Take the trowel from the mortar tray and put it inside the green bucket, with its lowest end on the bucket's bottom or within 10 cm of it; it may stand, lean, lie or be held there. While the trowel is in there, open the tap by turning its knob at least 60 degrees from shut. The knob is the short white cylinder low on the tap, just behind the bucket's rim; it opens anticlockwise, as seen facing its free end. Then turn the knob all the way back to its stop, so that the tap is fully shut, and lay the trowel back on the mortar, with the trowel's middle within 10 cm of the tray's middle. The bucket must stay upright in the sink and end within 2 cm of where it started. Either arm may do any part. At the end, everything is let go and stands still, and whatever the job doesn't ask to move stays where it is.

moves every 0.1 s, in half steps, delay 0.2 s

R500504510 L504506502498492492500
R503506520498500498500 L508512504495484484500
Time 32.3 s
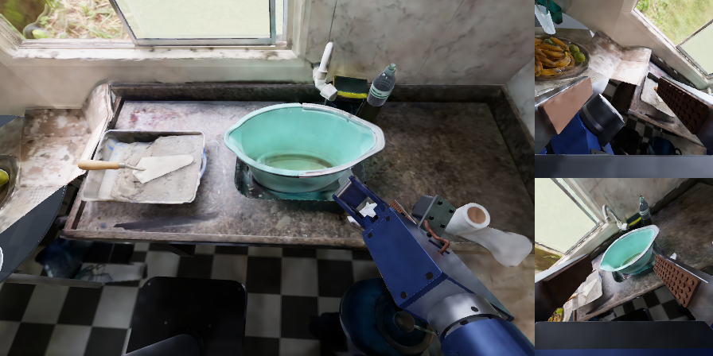C565 R535584283498561579581547465075 L288602283510567574586457528076

R505514526 L512520501491478478500
R508516532496502498500 L516524501489472473500
R510520538 L522530501484468467500
R510524544496500496500 L528532503482464463500
R514530549494500496500 L530540503478460463500
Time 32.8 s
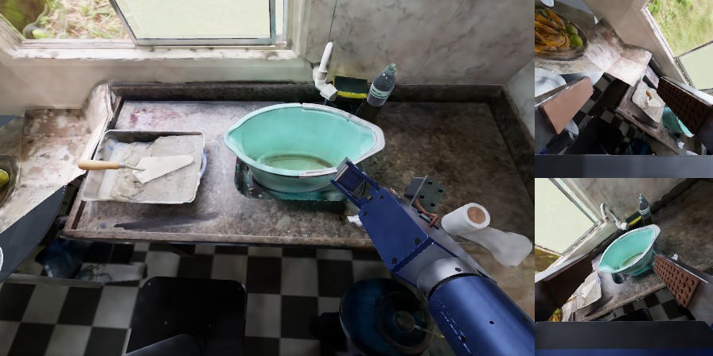C565 R536587291499562578581546464075 L293605285512569571563439548076

R517534555496500496500 L532542504476460461500
R517542559496500494500 L534544504476462461500
R519546561496500494500 L536544506476462461500
R519548565498498496495 L538546508476462461500
R519550567500496498495 L541548510476462461500
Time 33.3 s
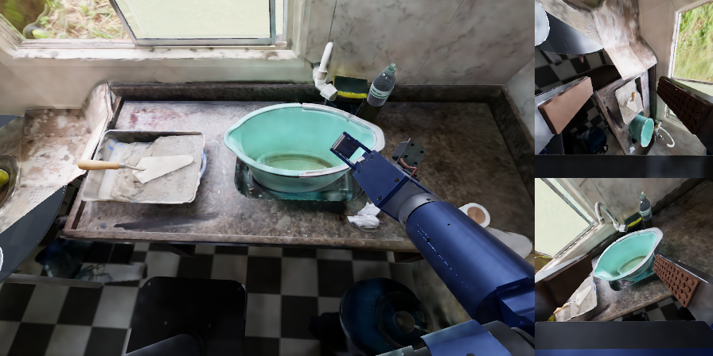C565 R540595306500564577582543463075 L303613288517575564513434574076

R519554565500496498495 L543550514476462459500
R521556565502496498500 L545552516476464459500
R519556565502494498500 L547554514476466459500
R519558565502492498500 L547554516476466457500
R517558565504490500500 L547554518476464457500
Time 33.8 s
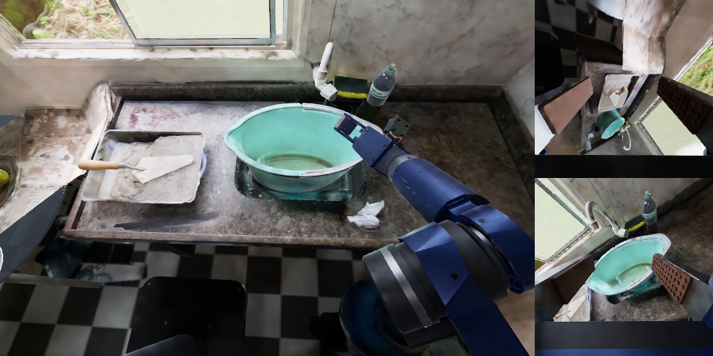C565 R545608325498562579584544468071 L316623295528577557461455580076

R519558563506490500500 L549556518476464457500
R519558563506490502500 L551554520476468457500
R517560563506488502500 L551556520476468455500
R515560563508486504495 L551554520476466455500
R513562563510484504495 L551556518476466455500
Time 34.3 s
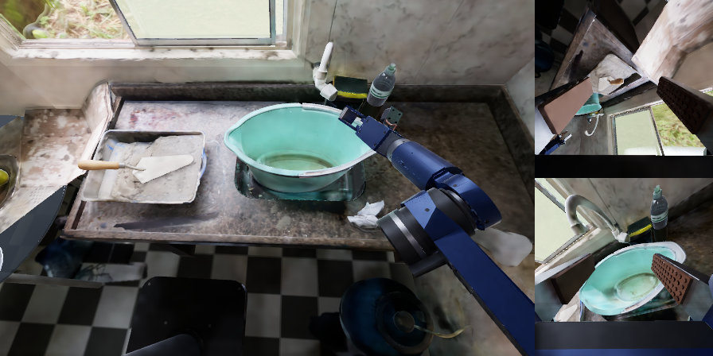C565 R551621344490556582586547478071 L328634303542572554424495565076

R513562563510484504495 L553552521480468455495
R513560563510482506500 L551552520478468453495
R509560564510480506500 L549550520480470453500
R507564562510478504500 L549550522480468453500
R501554560512480507500 L547548520480468451500
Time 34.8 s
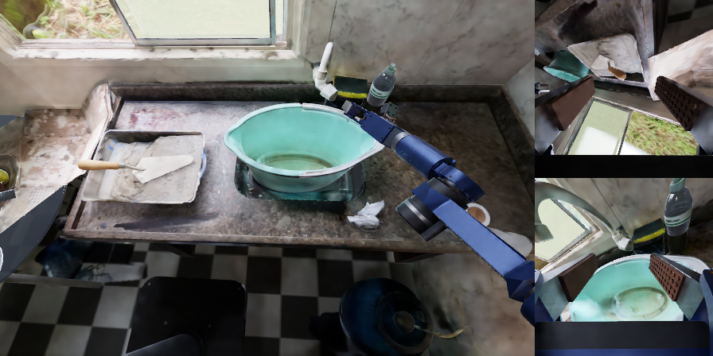C565 R556635361475545586585552497066 L340645312554560558416541535071

R497552554512480507500 L547546520480468449500
R490542547510482506500 L545540522482470453500
R488534539508484506500 L543536520484470455500
R485524531506486506495 L537528516486474459500
R483520525506486504495 L533524512486480465500
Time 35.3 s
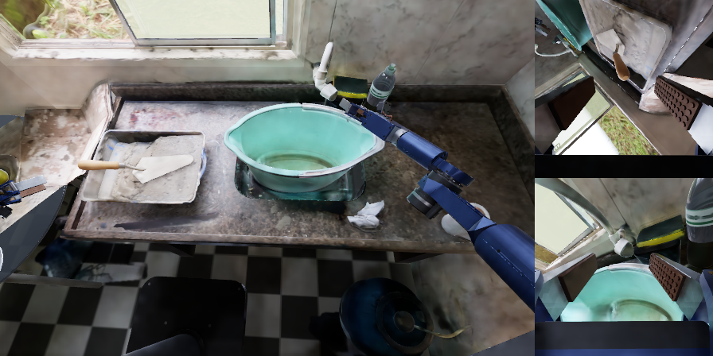C565 R557645376459534585581557517066 L350655322558544569438578503071

R485514521506488502500 L525518511491484472500
R485512517504492502500 L520514507493486476500
R488506509 L514510499495492486500
R492502502 L508506494
R494498500 L506502494
